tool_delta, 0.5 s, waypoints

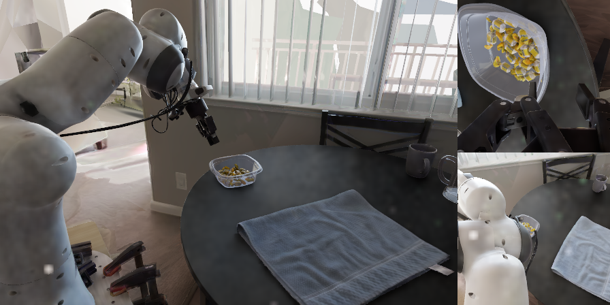R -50 425 1057, 47 83 -29, -34 48 81, 48. Camera 531, 1 41 91, 100 -2 0

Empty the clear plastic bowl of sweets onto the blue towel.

R492499601500501501501
